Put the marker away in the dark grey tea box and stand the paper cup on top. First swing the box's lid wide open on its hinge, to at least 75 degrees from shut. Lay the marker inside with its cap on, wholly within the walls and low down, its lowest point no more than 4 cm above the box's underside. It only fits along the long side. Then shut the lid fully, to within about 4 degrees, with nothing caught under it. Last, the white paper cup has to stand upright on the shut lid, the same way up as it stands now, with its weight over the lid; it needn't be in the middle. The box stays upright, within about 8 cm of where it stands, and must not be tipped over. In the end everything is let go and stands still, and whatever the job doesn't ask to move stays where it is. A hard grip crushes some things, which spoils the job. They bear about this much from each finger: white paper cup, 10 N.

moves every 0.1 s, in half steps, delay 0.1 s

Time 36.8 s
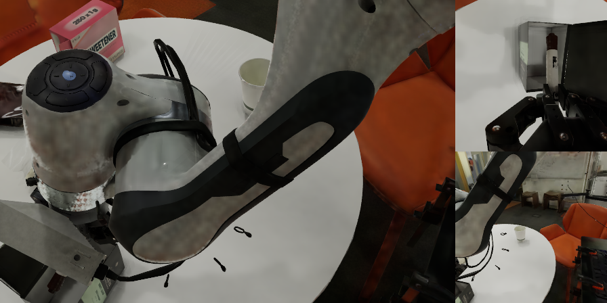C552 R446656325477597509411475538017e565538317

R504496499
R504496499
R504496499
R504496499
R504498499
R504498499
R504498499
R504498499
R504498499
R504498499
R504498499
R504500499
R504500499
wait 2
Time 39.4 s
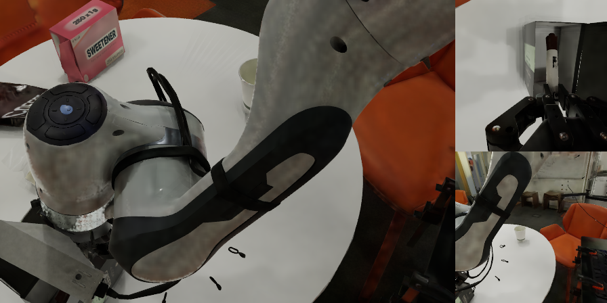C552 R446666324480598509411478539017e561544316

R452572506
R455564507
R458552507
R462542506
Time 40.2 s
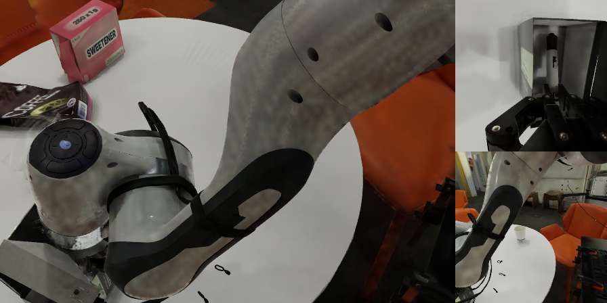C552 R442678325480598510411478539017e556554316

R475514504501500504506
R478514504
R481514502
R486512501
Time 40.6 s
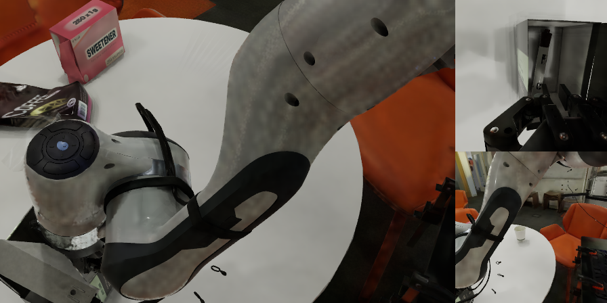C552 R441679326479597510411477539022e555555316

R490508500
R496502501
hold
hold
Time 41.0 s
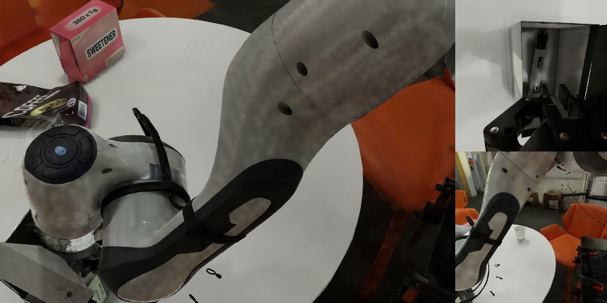C552 R439680326478597510411476539023e554557316

R504500499
R509480498
R512462496
R518442494
R524424492
R537398489499500496540
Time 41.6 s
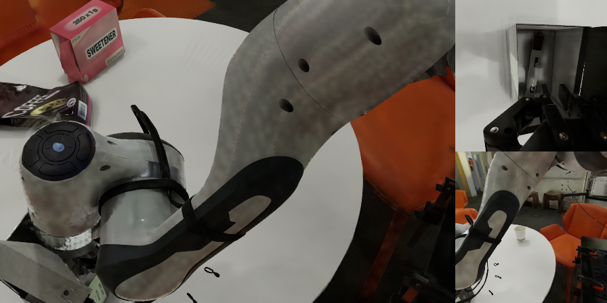C552 R437677325477597510411475539023e555556316

R549380488499502496540
R553364487500502497540
R554356489502502499540
R554368491502500499536
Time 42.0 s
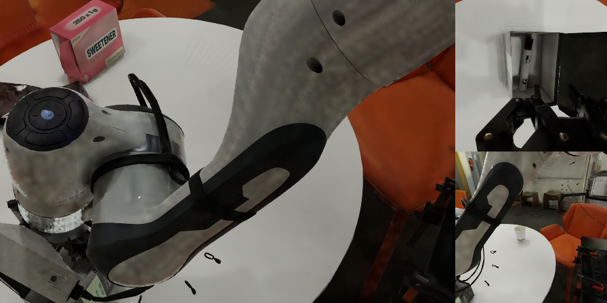C552 R437662324474596511412472539048e559547315

R554382494503500500527
R550424497500500497518
R547458499501502494509
R542484498501502494500
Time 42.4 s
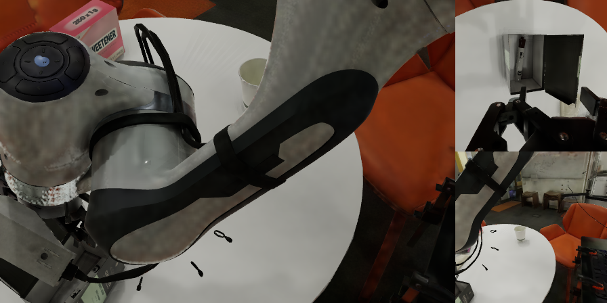C552 R439646324471595512413469539080e566537314

R536496498
R532496498
R529492498
R523488500
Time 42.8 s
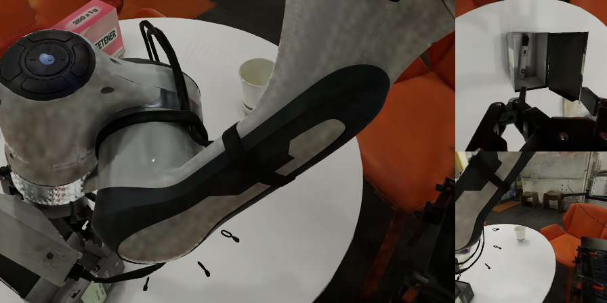C552 R442646323473595512413470539080e567535314

R517488499
R512492499
R507498500
hold
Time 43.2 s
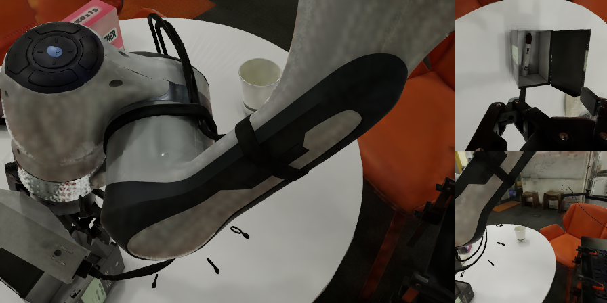C552 R444644323474596512413471539080e569533313

R497504500
R496504501
R494502502
R494502502
R493502500
R493502500
R493502500
R493502500
R493502500
R493502500
R494502499
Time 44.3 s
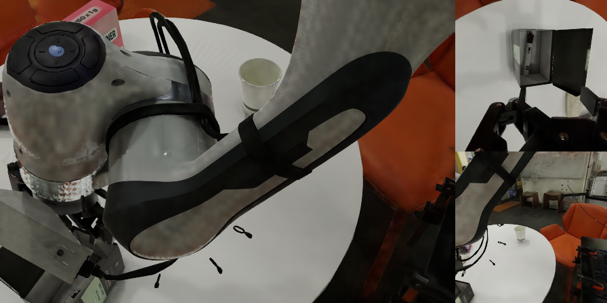C552 R445644323474596512413471539080e569533313

R496502501
hold
hold
hold
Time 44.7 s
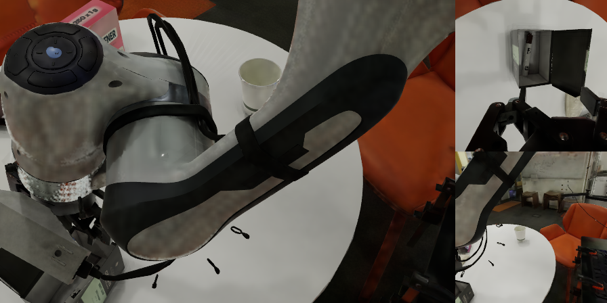C552 R444644323474596512413471539080e569533313

hold
hold
R474506512500500503500
R447510523502500506500
R444512525502500506500
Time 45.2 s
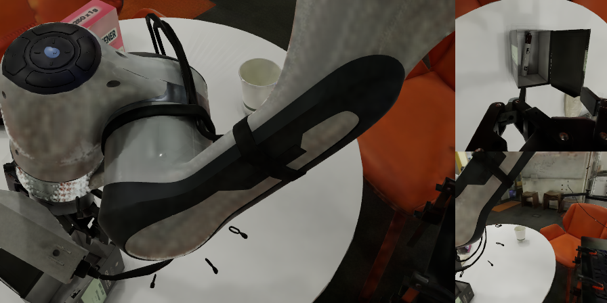C552 R443644324473596513413470539080e568534313

R438524527502500506500
R439532526502498506500
R444546523
R449558522
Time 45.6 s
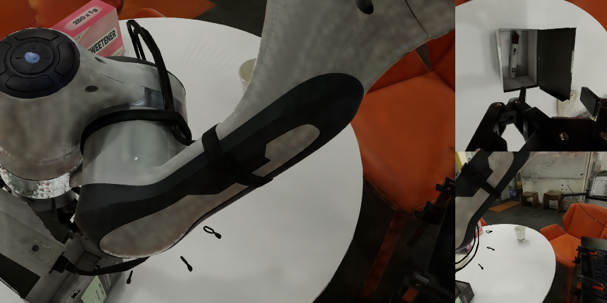C552 R436647327471595514414468540080e563540314

R455568520
R456574518
R465562514
R472550509499496506500
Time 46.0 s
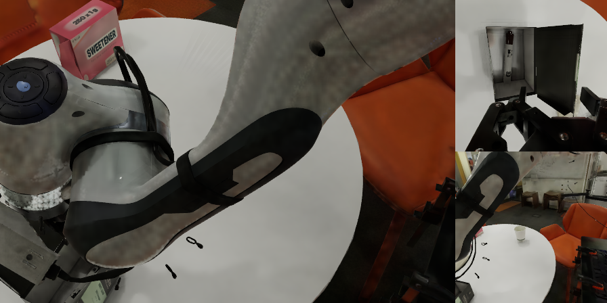C552 R431657329472595515414468540080e558548314

R498528497499496506500
R522510486499496506500
R549498475498496504500
R576490467
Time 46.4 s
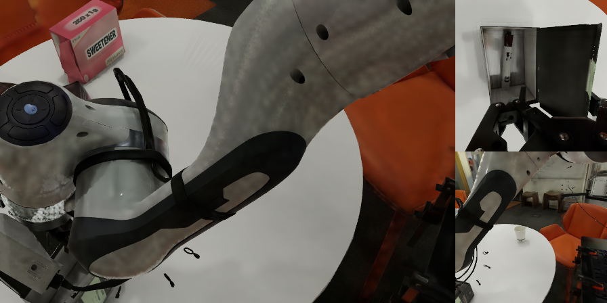C552 R430663329471595515414467539080e556552314

R595492463
R606492461
R609506465
R607520466
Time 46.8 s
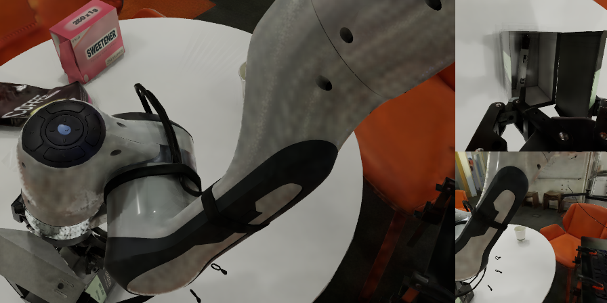C552 R439664324470594514414467538080e559546312

R595532473
R581540478
R560536487
R545528493
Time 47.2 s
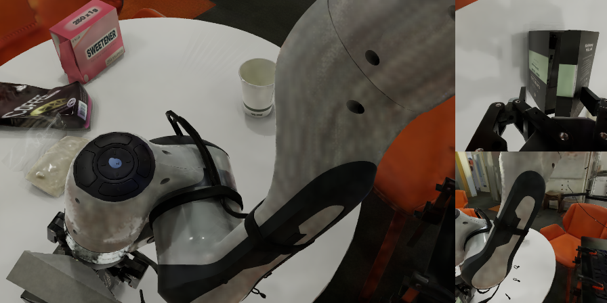C552 R450671320471595514413468538080e562543309

R532520496
R522516499
R516512498
R513510497
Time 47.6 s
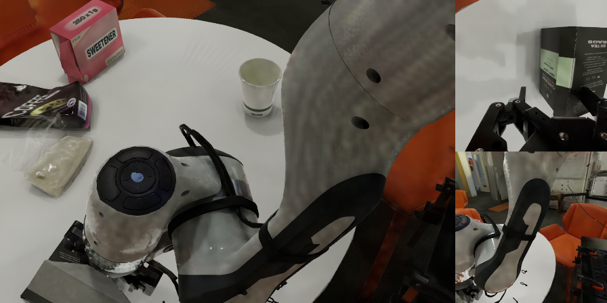C552 R453674319471595514413468538080e562543308

R513508497
R513506497
R513504497
R513502497
R513474497500500503500
R513448497501500502500
R518402504504498499500
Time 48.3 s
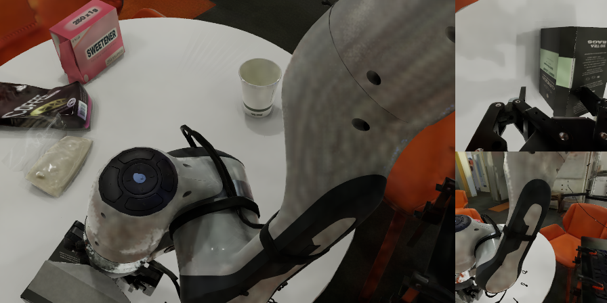C552 R453674319470594514414467538080e562542307

R527362509506496495500
R548374534511494491508
R569404553515492486508
R586440570516488485506
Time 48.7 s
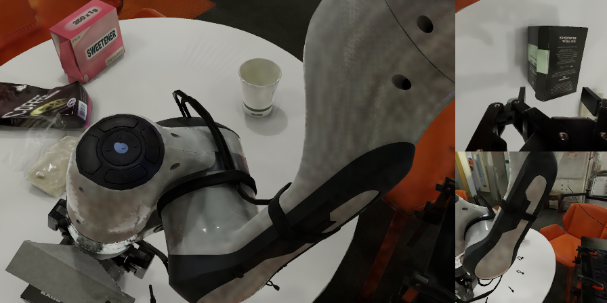C552 R452659321471594519413466537085e567535307

R576472553512490486500
R574490554510490487500
R575496556510488487500
R580496565512488486500
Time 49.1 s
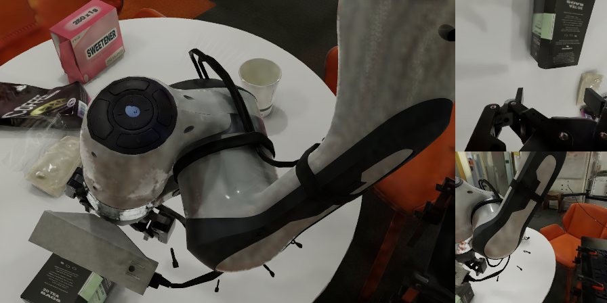C552 R460655332477594525410469532088e572530308

R570494552509488488500
R570490552509488488500
R573490555509488488500
R579490563513488487500
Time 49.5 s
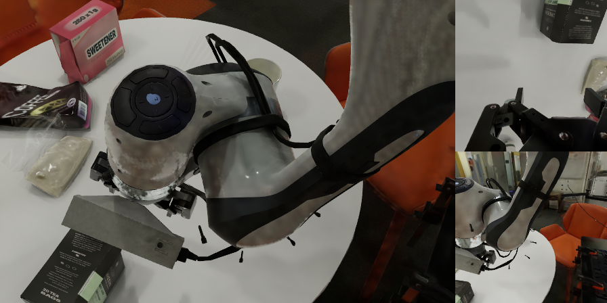C552 R467656342481593531408472527088e574528310

R569490551510490490500
R569490551509488488500
R572490551509488488500
R576492560510488487500
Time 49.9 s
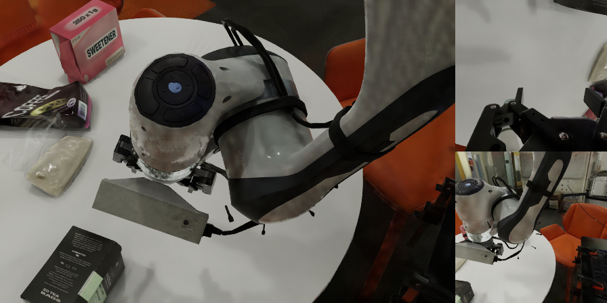C552 R475656352485592537406475523088e576526311

R566492547507490490500
R568492546507488490500
R569492548509488488500
R574492557510486487500
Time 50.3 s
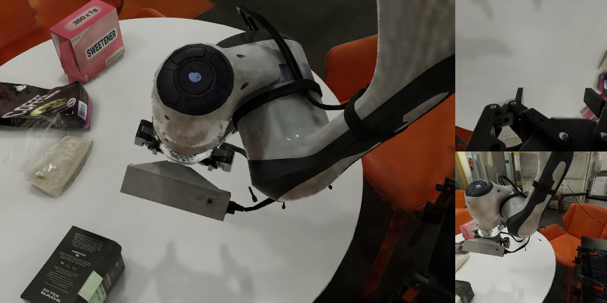C552 R482656362488590543404479519088e577525312

R563492543507488490500
R564494544504488489500
R565494546506488488500
R571494554507486487500
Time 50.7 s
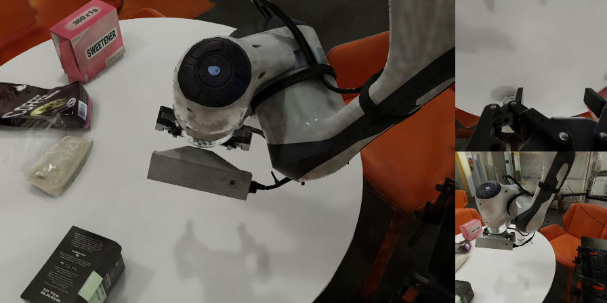C552 R490656373492587549403483515088e579524313

R560494539506488491500
R562496541506488491500
R562496541506488491500
R566498550507486490500
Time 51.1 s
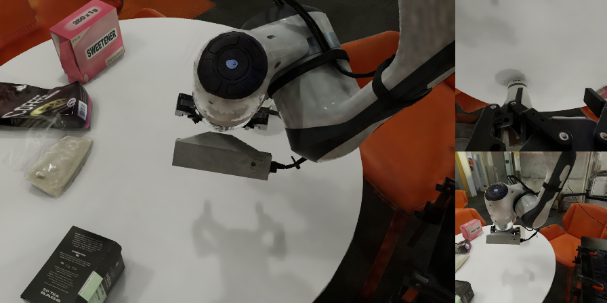C552 R497655383496584555401488510088e579523315

R555500536502488493500
R556502537502490493500
R555504536502490493500
R554504537504490492500
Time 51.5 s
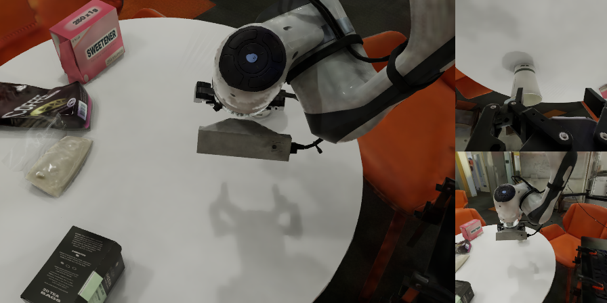C552 R505655393499580560400494506088e580523316

R550506532504490495500
R536508518500492497500
R530512510499494498500
R525514503498494497500
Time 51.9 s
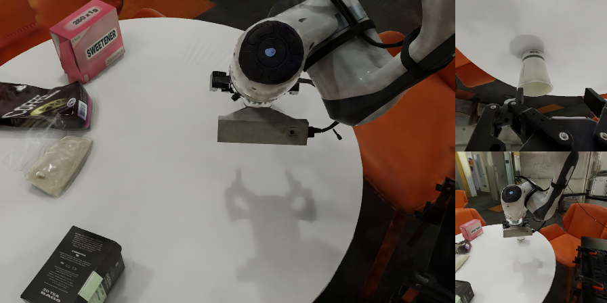C552 R511654401500577563400497503088e580523317

R522514503499494498500
R521514501497494500500
R520514500497494500500
R522512499496496498500
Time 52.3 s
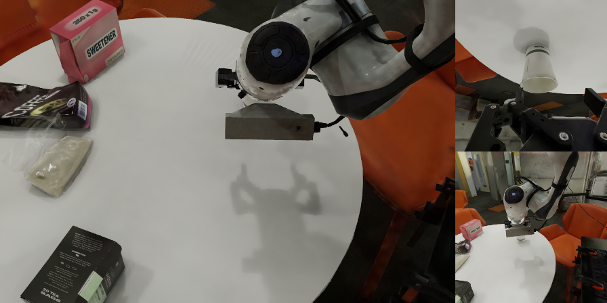C552 R514654404501576565400499502088e580523317

R520512497496496498500
R519512495494496499500
R517512492496496501500
R514512489496496501500
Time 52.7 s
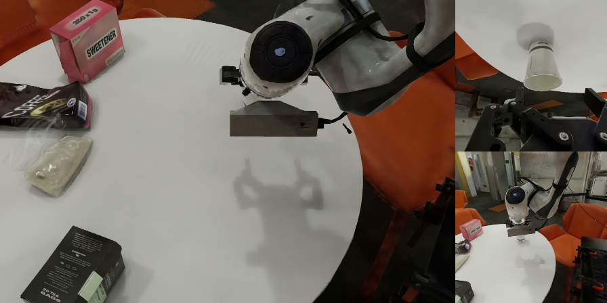C552 R515654406501575566400501501088e579524317

R511514484494496502500
R508514481493496500500
R508514481493496500500
R508514481493496500500
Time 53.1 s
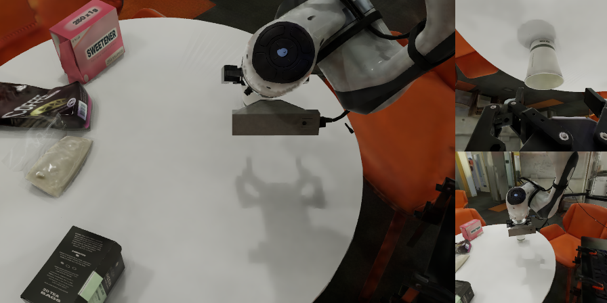C552 R516654407501574567400501501088e579524317

R508510484493496500500
R507506490
R504500495
R502496499
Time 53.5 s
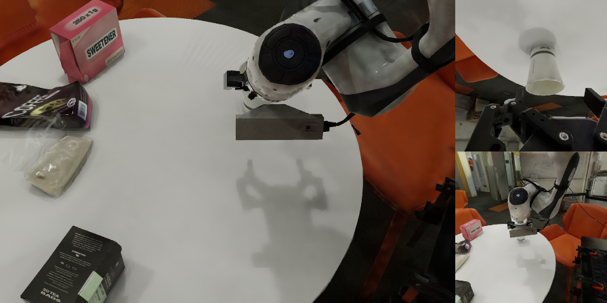C552 R517656405500576565400500500088e579524317

R500494500
R500494500
R500494500
R500496500
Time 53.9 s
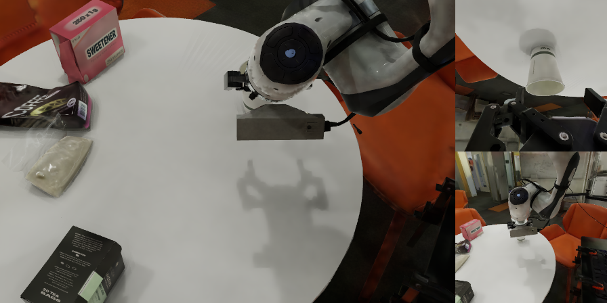C552 R517656405500576565400500499088e579524317

hold
hold
hold
hold
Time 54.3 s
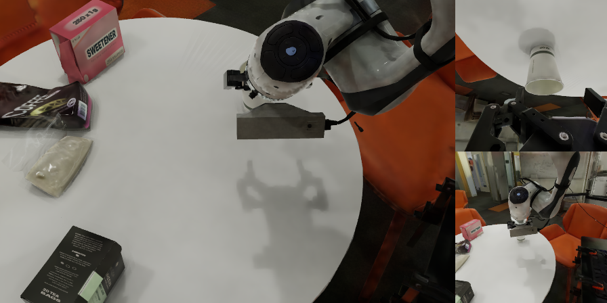C552 R517656405500577564400500499088e580523318

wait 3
R501524517
R501548534
R500552536
R494564548
R486570554
R481574560
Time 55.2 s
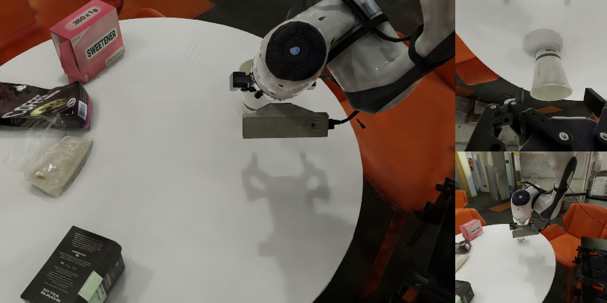C552 R519661409501578563400502499088e576527319

R479578564
R478576560
R477574555
R475566547
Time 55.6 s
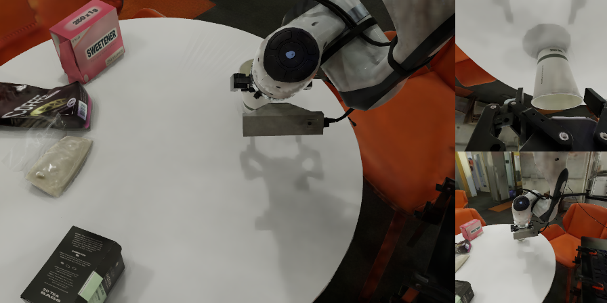C552 R520668417501577563400502499088e569534322

R476560538
R476552531
R478548527
R479540519
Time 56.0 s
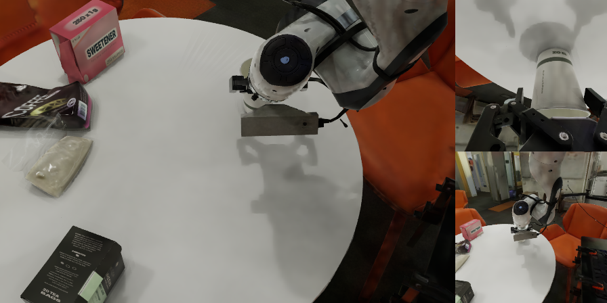C552 R519674422501577564400502499088e564541325

R481532512
R482526506
R482522503
R484522502501502504492
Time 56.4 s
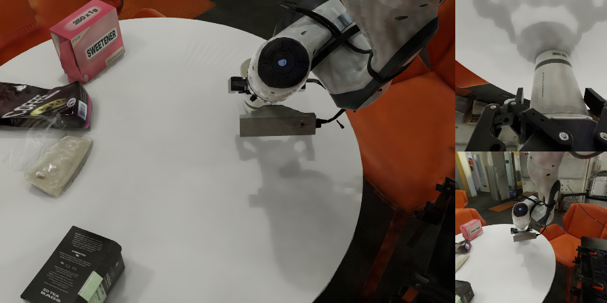C552 R519676423501577564400502499088e563543326

R484522502501502504492
R487520503501502504494
R491516502
R495508504
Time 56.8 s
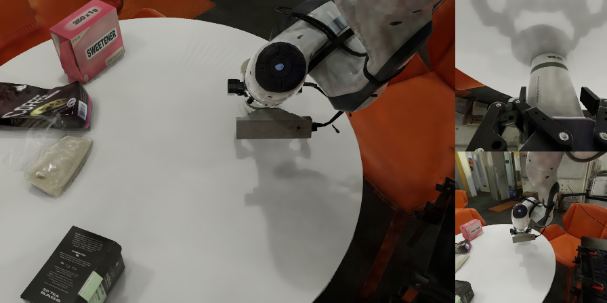C552 R517678423500577564400501500080e562545326

hold
hold
R502494499
R502494499
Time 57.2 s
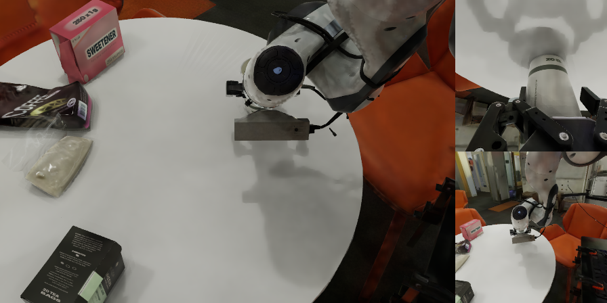C552 R517679424500576565400500500080e561546326

R503496498
R502494506
R503492513
R501490522
R502488526
R501480524
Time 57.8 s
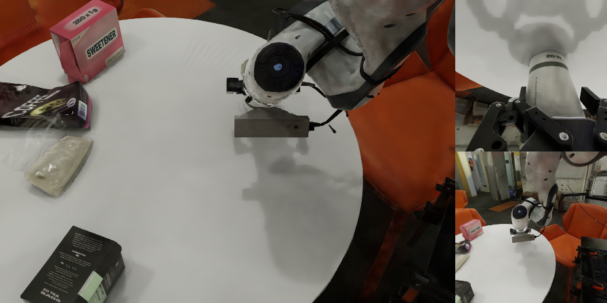C552 R517678426500576565400499501080e561546327

R499472518
R497448510498494497500
R498426501498492497500
R488400481496484495500
